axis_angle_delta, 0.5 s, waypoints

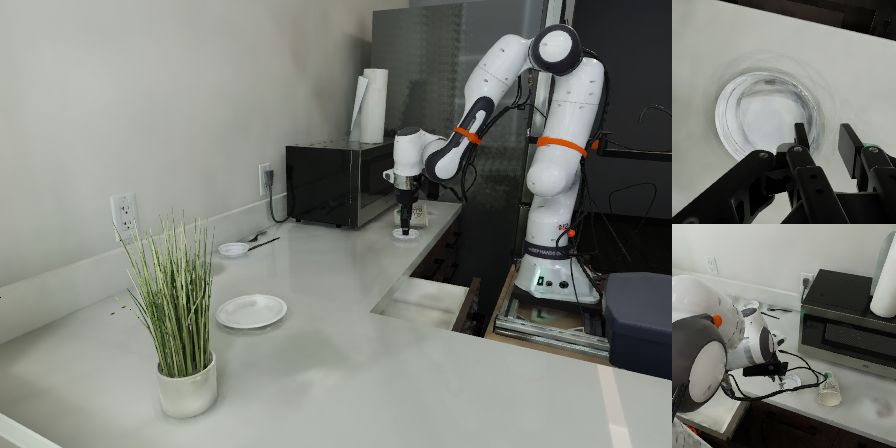R 420 10 45, 7 -27 -96, -25 93 -28, 28. Camera -31 1297 447, 47 -84 -27, -87 -49 0

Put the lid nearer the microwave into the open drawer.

position: 0.7 -0.5 -2.2; rotation: -0.82 -0.23 -0.53 1.0; gripper: 2.9
